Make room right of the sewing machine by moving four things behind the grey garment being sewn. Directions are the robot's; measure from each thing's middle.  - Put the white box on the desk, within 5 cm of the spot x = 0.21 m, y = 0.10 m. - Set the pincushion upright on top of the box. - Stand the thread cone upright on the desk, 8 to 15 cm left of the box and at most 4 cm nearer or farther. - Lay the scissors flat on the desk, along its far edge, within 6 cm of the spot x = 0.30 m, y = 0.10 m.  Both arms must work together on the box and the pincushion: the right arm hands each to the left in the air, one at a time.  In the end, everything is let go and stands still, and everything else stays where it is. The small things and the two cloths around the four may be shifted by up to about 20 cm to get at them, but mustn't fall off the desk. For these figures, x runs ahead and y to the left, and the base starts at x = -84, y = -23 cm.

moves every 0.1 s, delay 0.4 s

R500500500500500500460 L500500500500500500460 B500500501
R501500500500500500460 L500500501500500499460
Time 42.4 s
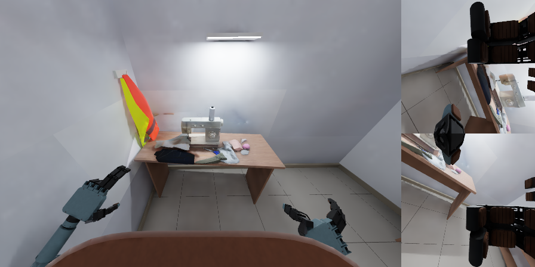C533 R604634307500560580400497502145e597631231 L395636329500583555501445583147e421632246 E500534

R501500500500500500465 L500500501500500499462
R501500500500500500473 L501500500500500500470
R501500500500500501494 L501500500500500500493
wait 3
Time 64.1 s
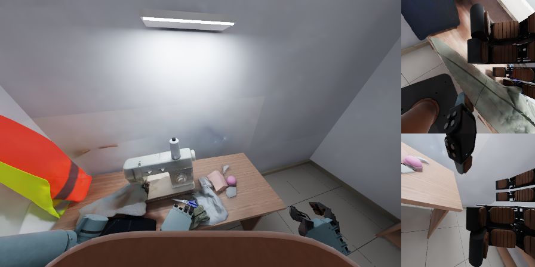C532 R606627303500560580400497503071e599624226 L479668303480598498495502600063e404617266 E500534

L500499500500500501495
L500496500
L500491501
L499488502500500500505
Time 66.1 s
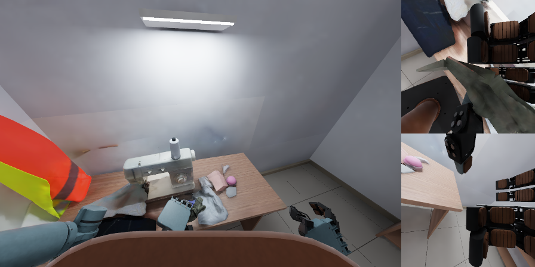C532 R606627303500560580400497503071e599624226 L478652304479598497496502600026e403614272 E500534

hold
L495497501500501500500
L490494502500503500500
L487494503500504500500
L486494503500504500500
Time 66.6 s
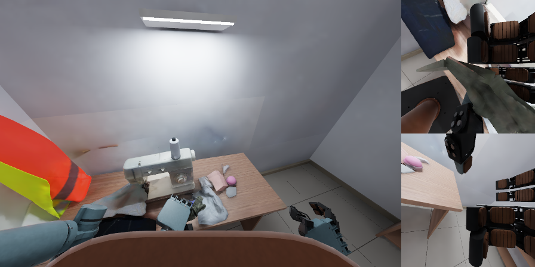C532 R606627303500560580400497503071e599624226 L478650304479598497496502600026e402613273 E500534

L491496502
L491497501501502500495
L488497500500503500495
L486496501500503500500
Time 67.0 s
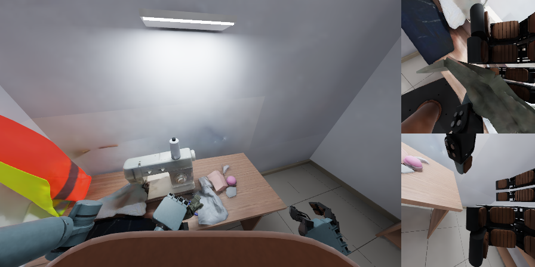C532 R606627303500560580400497503071e599624226 L474648305479598498500502600026e397611275 E500534

L486496502500503500500
L490497501500503500500
L489498501501503500500
L486500500500503500500
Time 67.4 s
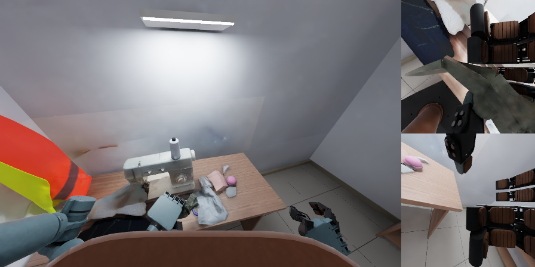C532 R606627303500560580400497503071e599624226 L470646306479598499504502600021e391609278 E500534

L485500499500503501500
L485499500500503501500
L486500500500503500500
L486500500
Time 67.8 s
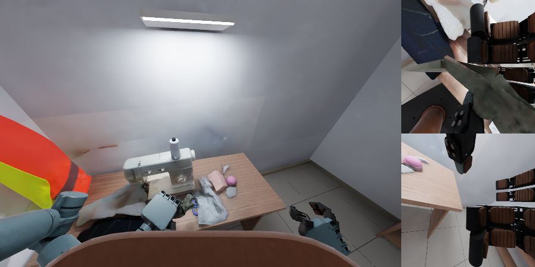C532 R606627303500560580400497503071e599624226 L465645306479598500508502600021e384605280 E500534

L486500499500503500500e487486506
L486500499500504500500e486483507
L485499500501503501500
L485500499500502501500
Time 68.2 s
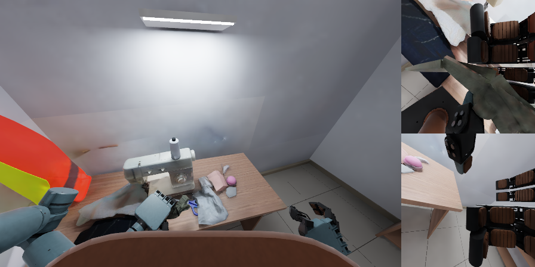C532 R606627303500560580400497503071e599624226 L459645305479598500513502599021e376601281 E500534

L485501499500503501500
L485500499501503500500
L485500499501503500500
L485501499500503501500e488483503
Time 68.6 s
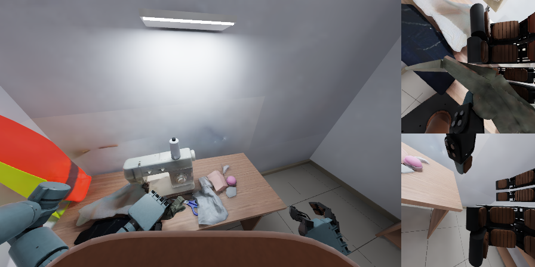C532 R606627303500560580400497503071e599624226 L453645305479598501517502598021e370595282 E500534

L485500500500503501500e489483504
L486500500
L485501500500503500500
L486502499500503500500
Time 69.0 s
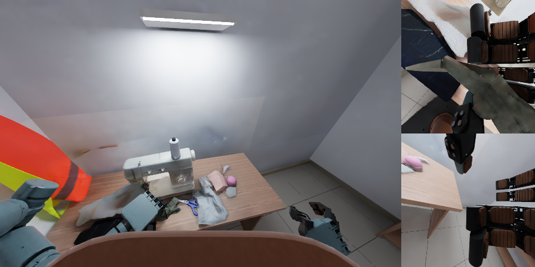C532 R606627303500560580400497503071e599624226 L447645304480598503522502598021e363589281 E500534

L484502500501503501500
L488502499
L489505500500501501500
L490508500500502500500
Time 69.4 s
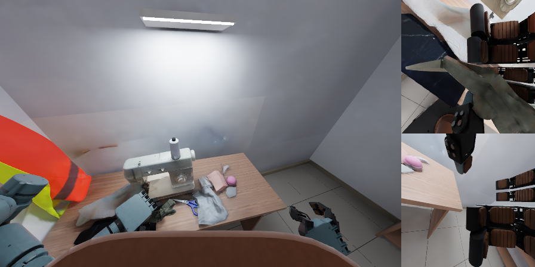C532 R606627303500560580400497503071e599624226 L442645304480598503526502596021e358583281 E500534

L489510500
L492507500e499496501
L495509500500501500500e502500503
L497512499
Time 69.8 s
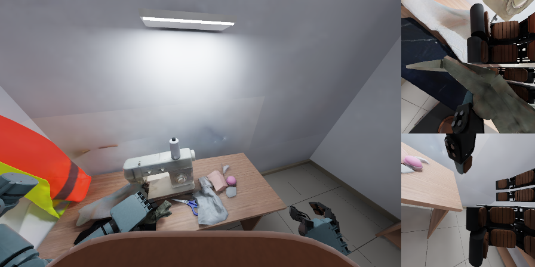C532 R606627303500560580400497503071e599624226 L437646303480598504529502596021e354579280 E500534

L497510500
L498511499
L498513500
L499510499
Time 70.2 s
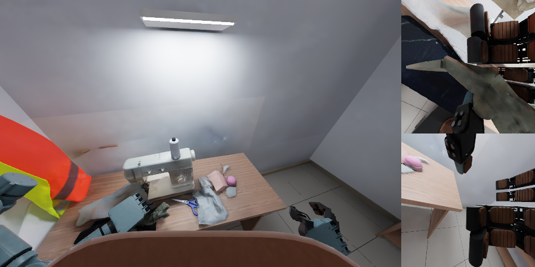C532 R606627303500560580400497503071e599624226 L434650304481598505531501595021e353578279 E500534

L499510499
L499513500
L499510500
L500507499
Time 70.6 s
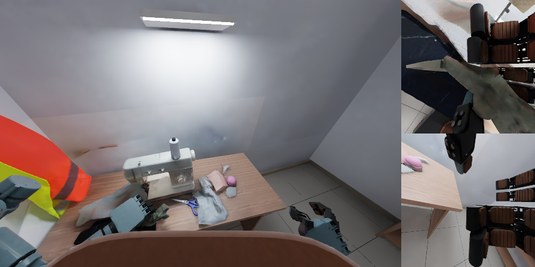C532 R606627303500560580400497503071e599624226 L433655304480598505531501595021e354581279 E500534

L500508499
L499505499500500501524
L500500499500500501524
L500498499500500500540
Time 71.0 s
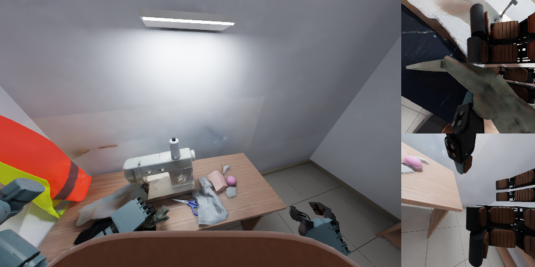C532 R606627303500560580400497503071e599624226 L433659304480598505531501595021e355583278 E500534

L499498499500500499531
L499493499500500500525
L499488499500500500513
L500490500500500500506
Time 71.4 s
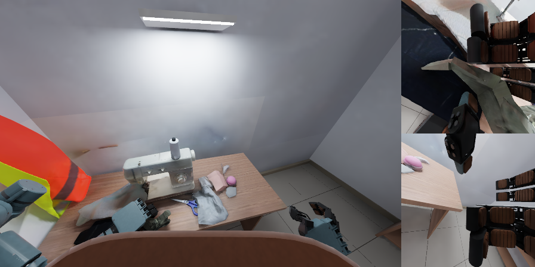C532 R606627303500560580400497503071e599624226 L433660303479598505531501595050e355584278 E500534

L500490500
L500487500
L500486500
L500486500
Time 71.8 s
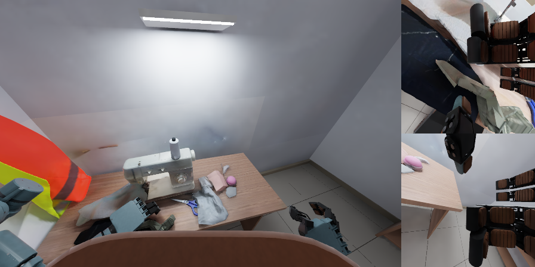C532 R606627303500560580400497503071e599624226 L433657303480598505531501595082e354582278 E500534

L500486501
L500486501
L500486500
L500486500
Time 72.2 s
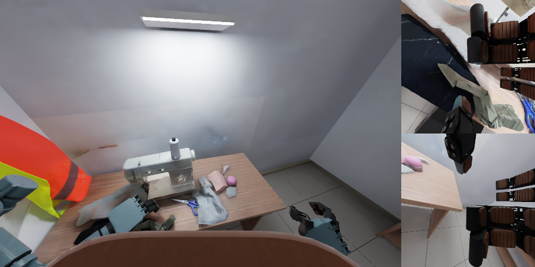C532 R606627303500560580400497503071e599624226 L433652303480598505531501595082e352579279 E500534

L499486500
L499492500
hold
hold
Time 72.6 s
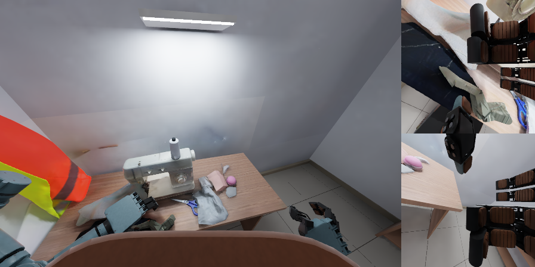C532 R606627303500560580400497503071e599624226 L433646303480598505531501595082e351575279 E500534

hold
L503502503e503502502
L510504509504501502500e510510507
L520506517508501505500e520519513
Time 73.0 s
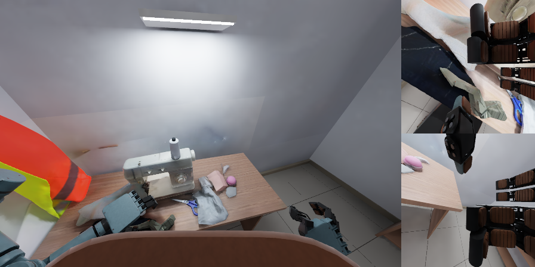C532 R606627303500560580400497503071e599624226 L433643303480598505531501595082e350573279 E500534

L530509521509500507500e531527517
L541508523509499507500e541533518
L549506522509498507500e549535516
L553503517508497507500e555536511
L555500510506496507500e558534506
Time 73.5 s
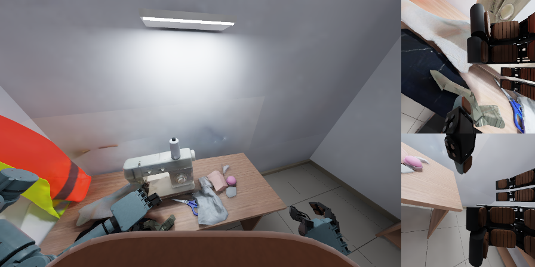C532 R606627303500560580400497503071e599624226 L438645308474596514532495595082e357578282 E500534

L554498504503495506500e558530500
L549497498500496505500e554524496
L541496493499497505500e546518494
L531496492498497504500e536512493
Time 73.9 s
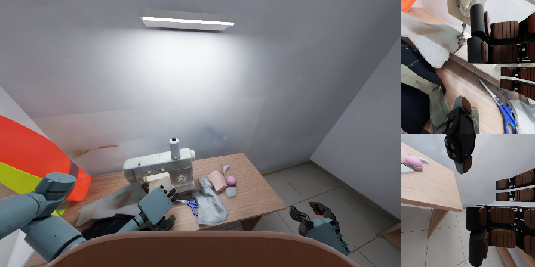C532 R606627303500560580400497503071e599624226 L457647317461588525529486595082e377592288 E500534

L519498494498498502500e522507495
L508499497e508502498
hold
hold
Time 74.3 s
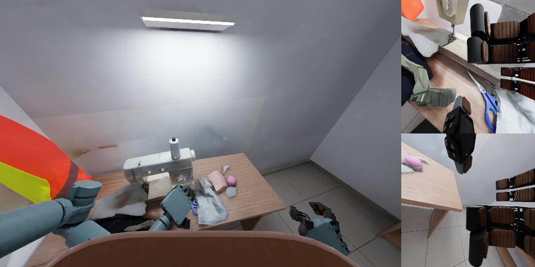C532 R606627303500560580400497503071e599624226 L475646317451584524525488596082e397601287 E500534

hold
hold
L499507505501499501500e499504496
L496524515503498503500e497513486
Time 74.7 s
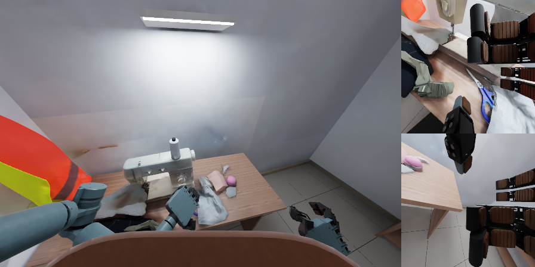C532 R606627303500560580400497503071e599624226 L479645316450583522524489596082e401603285 E500534

L490539518504498506500e495520478
L488536512503499507500e496516480
L493518503501499504500e499508491
L499504500
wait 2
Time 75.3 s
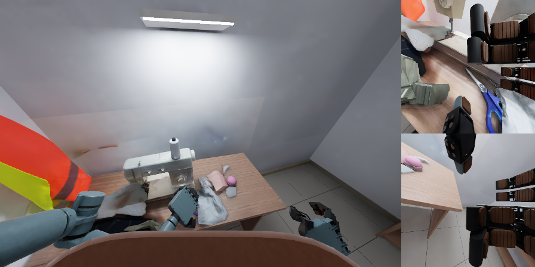C532 R606627303500560580400497503071e599624226 L476656321444579525523486596083e400608281 E500534

hold
hold
L500504502
L500507503
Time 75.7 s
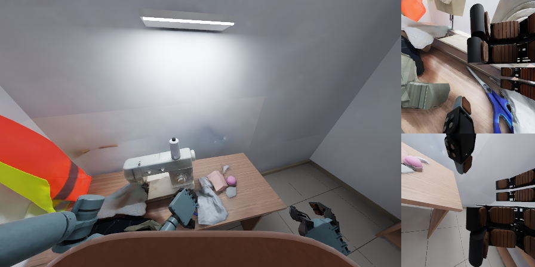C532 R606627303500560580400497503071e599624226 L475659322442578525523486596083e400609279 E500534

L500505502
L500505502
L501506503
L500506503
L500504501
L500504501
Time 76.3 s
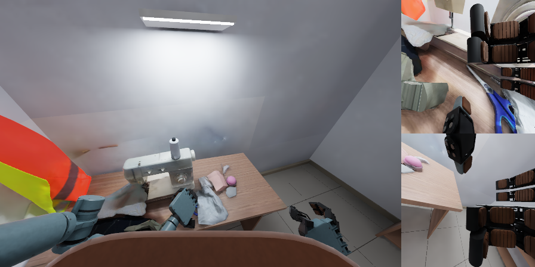C532 R606627303500560580400497503071e599624226 L475660323442578525522486596082e401610278 E500534

L500505501
L499506499
L499504500
L499506498
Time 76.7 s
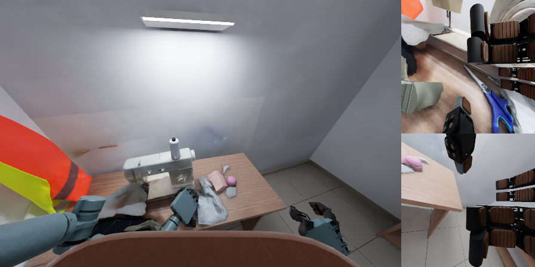C532 R606627303500560580400497503071e599624226 L476661324442577526523484596080e401610278 E500534

L500504500
hold
L499502501
L499502501
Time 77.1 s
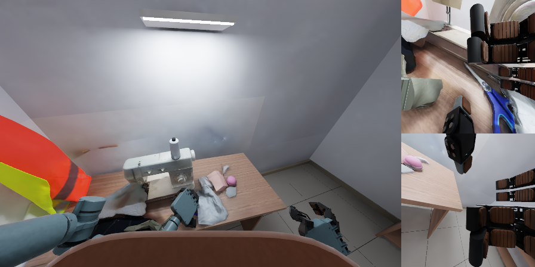C532 R606627303500560580400497503071e599624226 L477663324443578525523486596080e402610278 E500534

L500502501
L500503501
L499502501
L499502501500499500494
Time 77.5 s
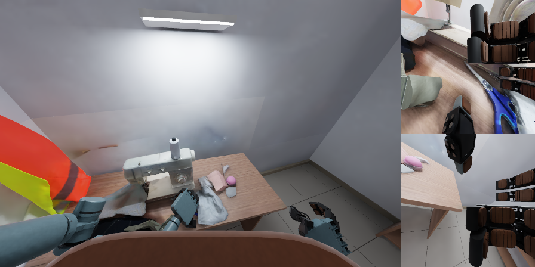C532 R606627303500560580400497503071e599624226 L477664324443578525523486596080e402610277 E500534

L500502501500499500494
L500503500
L499503500
L500502500500500500478
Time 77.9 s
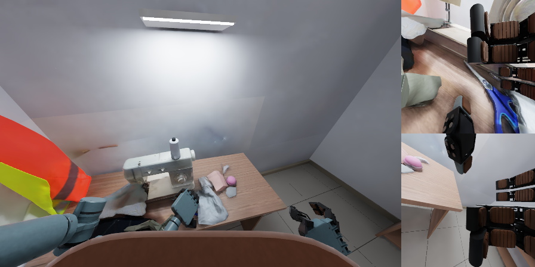C532 R606627303500560580400497503071e599624226 L477664324443578525523486596080e402611277 E500534

L501501499500500500478
L501501498
L501501498
hold
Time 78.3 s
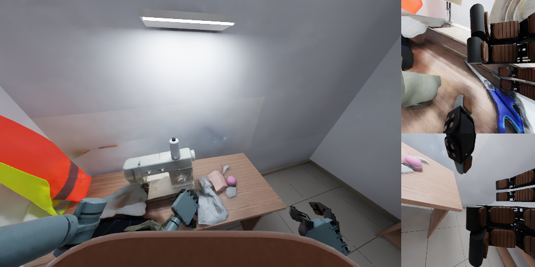C532 R606627303500560580400497503071e599624226 L476666325442578525522486596068e403611277 E500534

hold
hold
hold
hold
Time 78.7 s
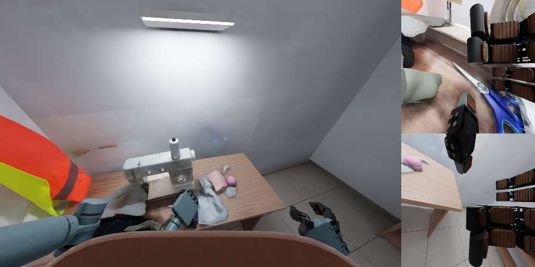C532 R606627303500560580400497503071e599624226 L477666324442578525522486597052e403611276 E500534

hold
L502500500501496494500
L505500499502491487500
L505501498502489485500
L505501498502490485500
L505502498502491488500
L504503498502492490500
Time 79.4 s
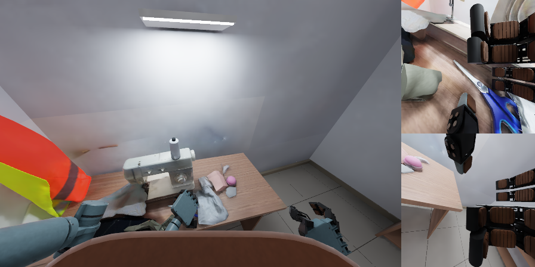C532 R606627303500560580400497503071e599624226 L477666324447582523516484597052e404613274 E500534

L503504499501496494500
L501506499
L500506500
L499506500
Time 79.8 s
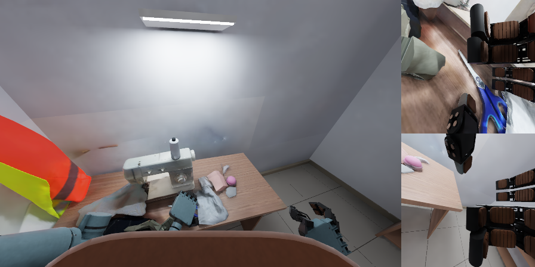C532 R606627303500560580400497503071e599624226 L479667323462591519498479598052e410616267 E500534

L499505499500500500491
L499505498499500500491
L499503499499500501485
L500503499499500501490
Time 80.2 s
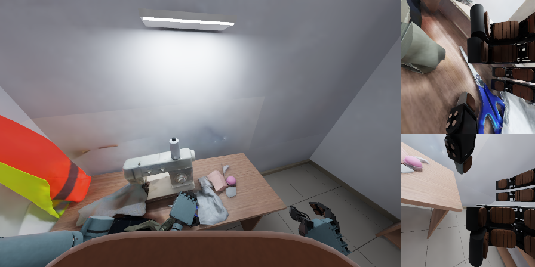C532 R606627303500560580400497503071e599624226 L480667324465592520495477597051e412617265 E500534

L500506498499500501488
L499503500500500500490
L500504498
hold
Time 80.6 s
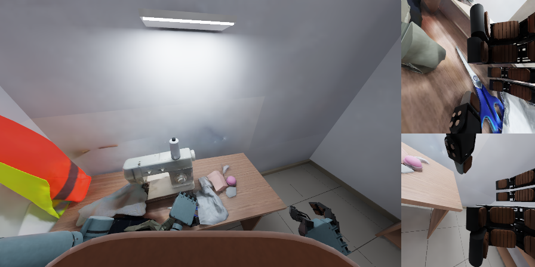C532 R606627303500560580400497503071e599624226 L480667324465592520495477597033e412617265 E500534

L500498499
L500496499
L497496499
L494495499
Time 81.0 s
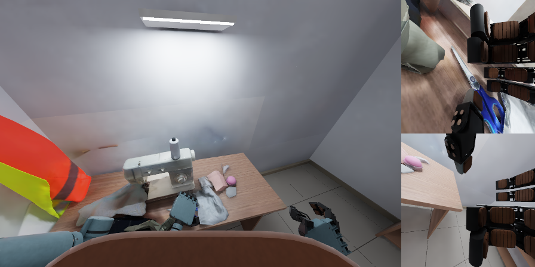C532 R606627303500560580400497503071e599624226 L480668324465591520495477597022e412617265 E500534

L492497499
L492499499
L493500500
L493500500
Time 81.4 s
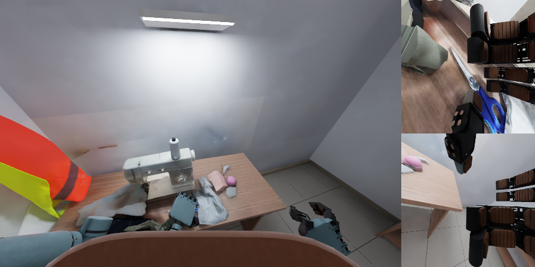C532 R606627303500560580400497503071e599624226 L479667323465592518495479598022e411617265 E500534

L493499499
L494499499
L495499500
L495495500
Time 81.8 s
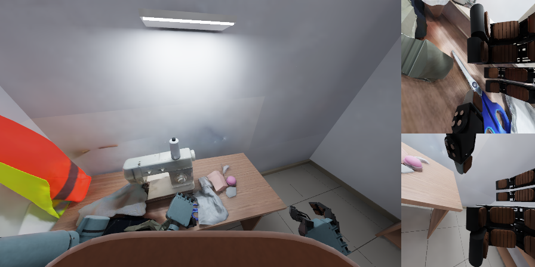C532 R606627303500560580400497503071e599624226 L476667322465592518495479598022e407617265 E500534

L495491500
L495490500
L496490499
L498494500
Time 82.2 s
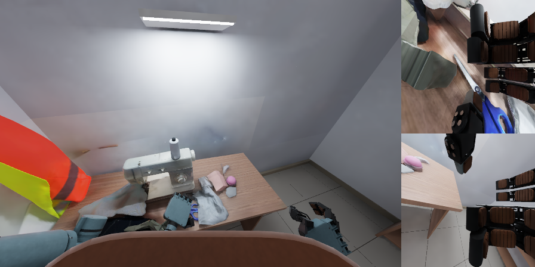C532 R606627303500560580400497503071e599624226 L474666322465592518495479598022e405617266 E500534

hold
hold
hold
hold
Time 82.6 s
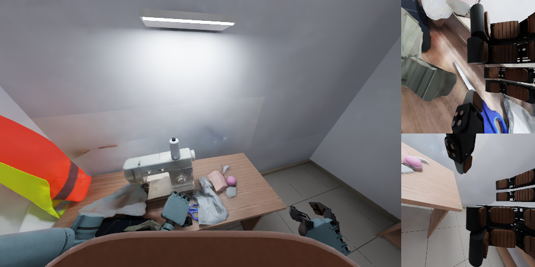C532 R606627303500560580400497503071e599624226 L472663322465592518495479598022e402617267 E500534

L503501499499500499509
L505502499499500498509
L506502500
L505503500500500498500
L504502500500500498510
L504502499499500499510
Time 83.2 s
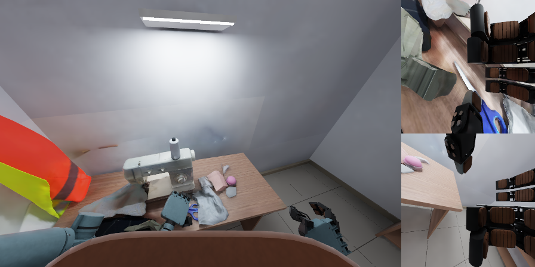C532 R606627303500560580400497503071e599624226 L472662322465592518495479598027e402617267 E500534

L504502499499500499505
L504501500
L503501500500501499500
L503501499
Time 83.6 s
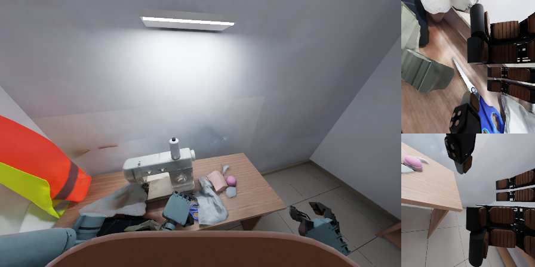C532 R606627303500560580400497503071e599624226 L474663322468593518495480598035e404617267 E500534

L502501500
L502501500500500499510
L502501500500500498510
L502501500499500499505
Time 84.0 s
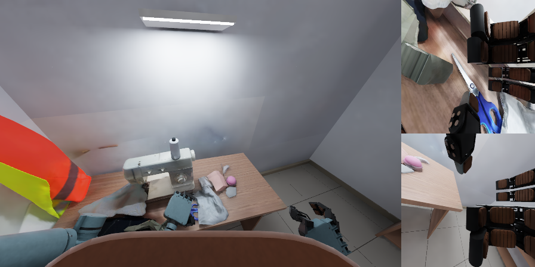C532 R606627303500560580400497503071e599624226 L476664322469594517495481598037e405617267 E500534

L502501499
L502501500
L503501500500500499500
L503501500
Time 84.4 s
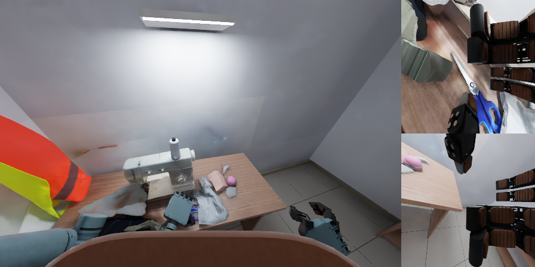C532 R606627303500560580400497503071e599624226 L477664322471594517495481598045e405617267 E500534

L502501499
L502500499500500499500
L502501500
L502501500
